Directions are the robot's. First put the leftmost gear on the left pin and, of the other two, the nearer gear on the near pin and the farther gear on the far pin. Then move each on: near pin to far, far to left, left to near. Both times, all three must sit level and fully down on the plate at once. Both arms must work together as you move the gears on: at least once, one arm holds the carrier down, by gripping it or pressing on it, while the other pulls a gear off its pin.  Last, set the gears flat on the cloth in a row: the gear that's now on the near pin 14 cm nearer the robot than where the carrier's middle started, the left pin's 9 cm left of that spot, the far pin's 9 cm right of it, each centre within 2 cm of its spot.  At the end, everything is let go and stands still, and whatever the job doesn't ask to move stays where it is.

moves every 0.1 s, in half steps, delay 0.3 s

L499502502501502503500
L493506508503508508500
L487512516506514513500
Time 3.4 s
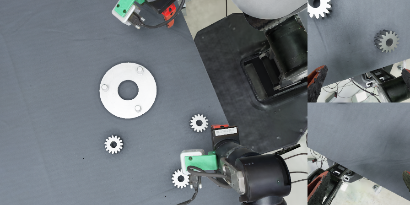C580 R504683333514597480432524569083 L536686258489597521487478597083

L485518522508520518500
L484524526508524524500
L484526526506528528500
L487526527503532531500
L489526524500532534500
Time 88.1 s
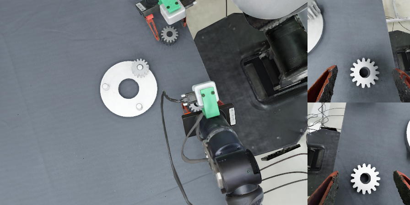C580 R512694327529576442411499454061 L528695284483577562596500526061

hold
R489502489500504500500
R464504460502516501500
R433500425502526501500
R421490394497528503500
R424480391493526506500
R453480417492516505500
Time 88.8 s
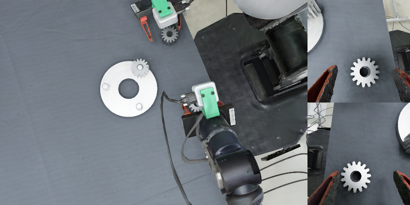C580 R507695324525578443407503463061 L528695284483577562596500526061

R483486455492502503500
R498494482
R500498494
R500498494
R500500494
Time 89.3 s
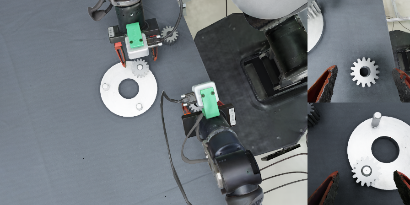C580 R494693308513577438402500479061 L528695284483577562596500526061

R502498494
R501498496
hold
hold
hold
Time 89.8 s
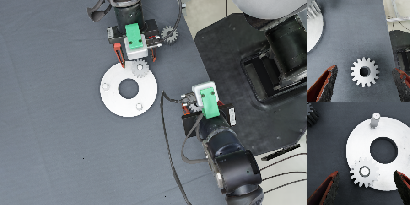C580 R494693307513577438402500479061 L528695284483577562596500526061

R501508496 L501496496
R502516494 L504494491
R503522493 L504492489
R507524494 L505492487
R507524494501500498495 L504490489
R507524492501500498495 L504490489
R507526492 L504490491
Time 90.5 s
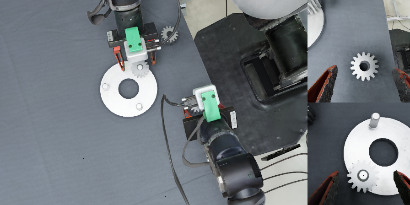C580 R493695306513577437402499479061 L528694282483578561596499527061

R507524492 L504490491
R508520497 L504490489
R505516498 L504490489
R506512500503498499468 L504490489
R506510500503498499468 L504490489
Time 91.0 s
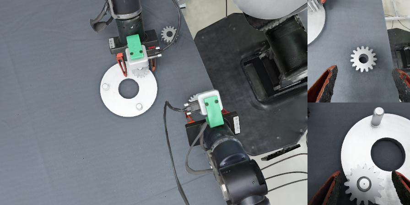C580 R494700304513577437402499479057 L529693279483577561596499527061

R502506501500500500482 L504490489
R502502501500500500484 L504490489
R501498503500500500484 L504490491
R501492503500500500484 L504490489
R499484504 L504490491
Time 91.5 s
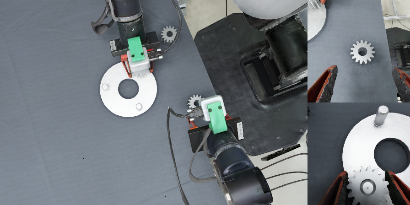C580 R494701303514577438403500478041 L531691276483578561596499527061

R500476504 L503492493
R499470502 L501494496
R497472501 L501494498
R497482501 L500494500
R497484501 L500494500
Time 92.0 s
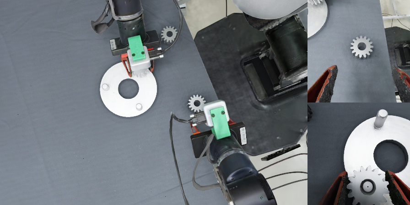C580 R495699304514577438403499477041 L531689273483578561596499527061

R499482502 L501494503
R499480502 L501494503
R499480502 L499494504
R499482502 L499496502
R497484501 L499496502
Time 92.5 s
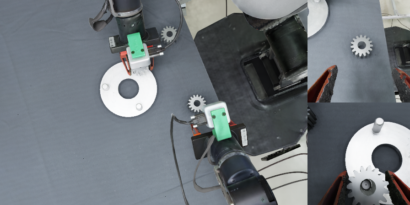C580 R495695303514577438403499477041 L532689273483578561596499527061

R497486501 L501494503
R499486502 L501494503
R499488502
R499488502
R499488502 L499496502
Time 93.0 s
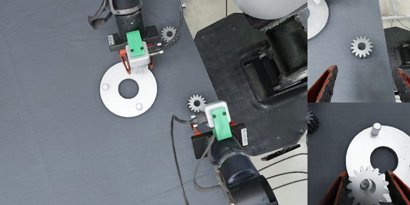C580 R494692303514577438403499477041 L532688273483577561596500527061

R499488502
R499488502
R499488502
R499488502 L500498500
R499488502
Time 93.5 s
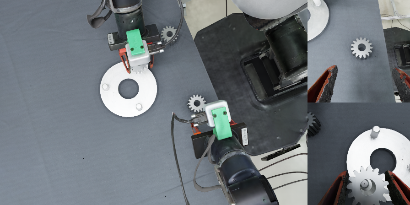C580 R495690303514577438403499477041 L532687273483577561596500527061

R499488502 L500498500
R499490502
R499492502
R499494504
R499496504
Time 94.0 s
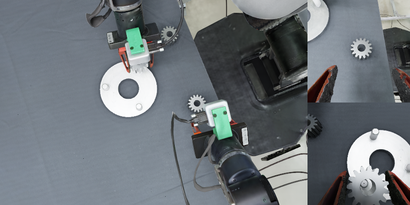C580 R495688303514577438403499477041 L532687273483577562596500527061

R499496502
R501496503
hold
hold
hold
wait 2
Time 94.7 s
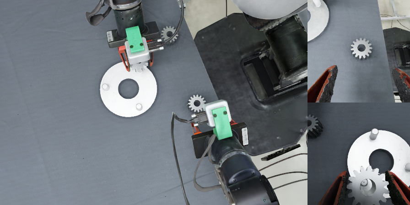C580 R494688304514577438403499477041 L532687273483577562596500527061

R532516500502492501490
R604550497502472501490
R673568496501456496490
R674552493500462489490
R604520493497482490490
R537502493497494497490
R510500497
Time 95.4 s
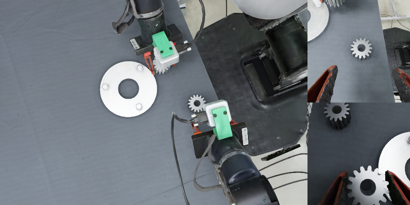C580 R512696305523579443408498460041 L532687273483577562596500527061

R507502498
R505500498
R505500498
R505500498
R504500500
hold
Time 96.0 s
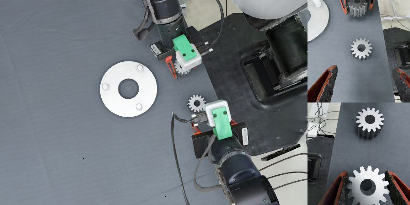C580 R520698304528578444411500455041 L532687273483577562596500527061

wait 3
R500508500
R500518500
R500524500
R499526502
R499522502
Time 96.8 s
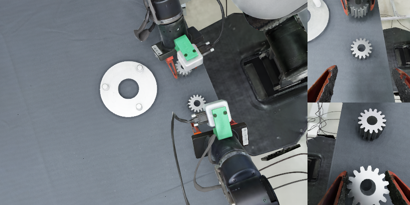C580 R521699304529577443411499454041 L532687273483577562596500527061

R497518501
R497512501
R497510501
R497504501501500498521
R497502501501502498521
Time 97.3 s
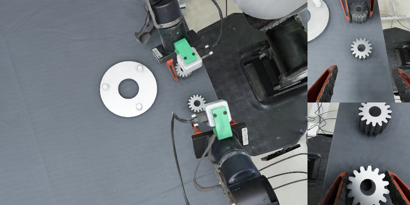C580 R521703304529577444411500454041 L532687273483577562596500527061

R495502502502502501516
R496502505
R496494505
R496488505
R491480507
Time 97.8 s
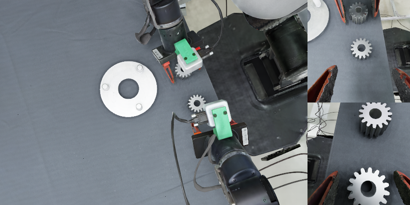C580 R522703303529576443411500454062 L532687273483577562596500527061

R487476510
R484476513
R483478515
R483484515
R485494511
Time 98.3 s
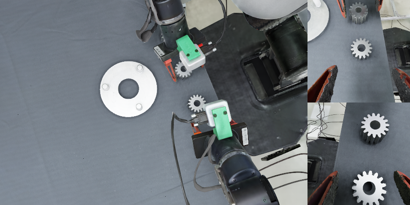C580 R522697303530576442411500454062 L532687273483577562596500527061

R487502510
R488506508
R490506509
R491506507
R491508507
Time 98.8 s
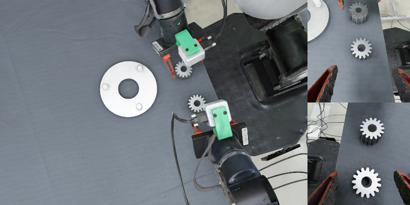C580 R521693304530576442411499454062 L532687273483577562596500527061

R492506505
R494504504
R497502501
hold
hold
R495500509
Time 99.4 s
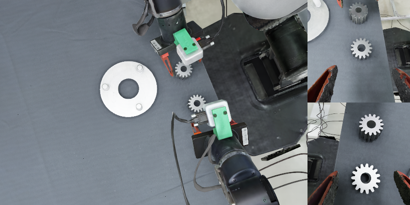C580 R521694305529576442411500454062 L532687273483577562596500527061

R484496535502498501500
R470490568502496501500
R456480590
R449474605
R451466605506504502500
R457462595504506501500
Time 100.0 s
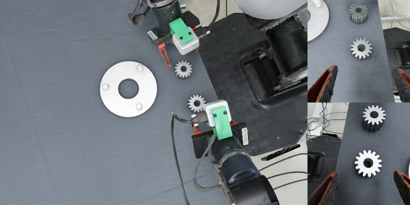C580 R518692313531576443412501452062 L532687273483577562596500527061

R465464572500508504500
R477476549500506504500
R491488524
R495496507
hold
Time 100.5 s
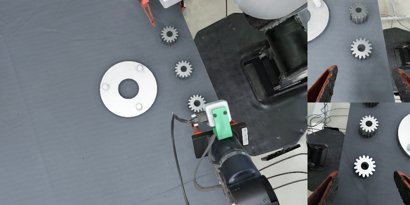C580 R510684333530577443411500454062 L532687273483577562596500527061

R503496499
R503496499
R503498497
hold
hold
hold
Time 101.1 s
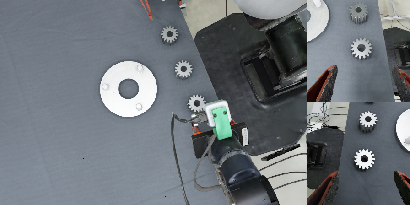C580 R508683335529577443411500455062 L532687273483577562596500527061

hold
hold
hold
hold
hold
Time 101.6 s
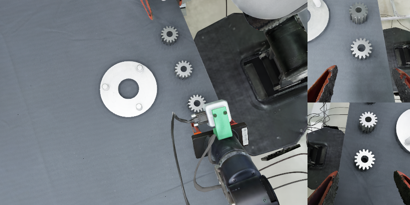C580 R509683335529577443411500455062 L532687273483577562596500527061

hold
hold
hold
hold
hold
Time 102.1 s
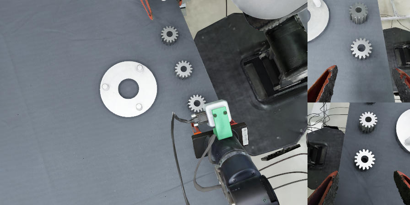C580 R509683335529577443411500455062 L532687273483577562596500527061

done
